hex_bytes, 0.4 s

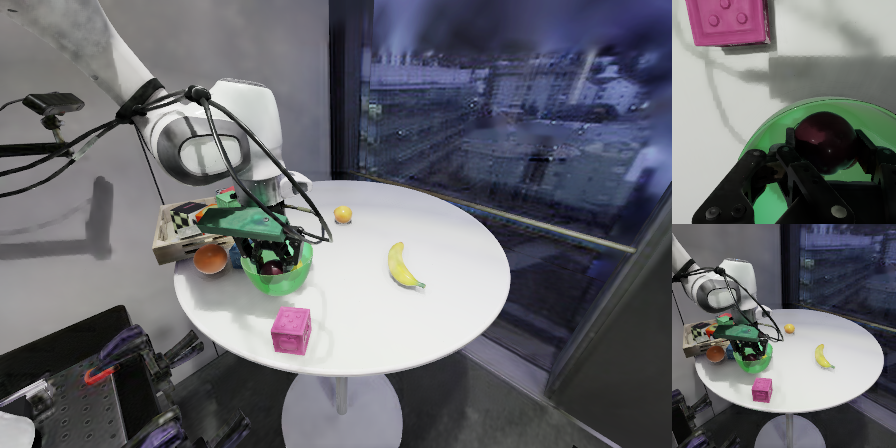R -132 344 419, 0 100 0, -97 0 22, 55. Camera 400, 0 48 88, 100 1 0

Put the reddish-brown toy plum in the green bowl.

8087FD80A800800800C61
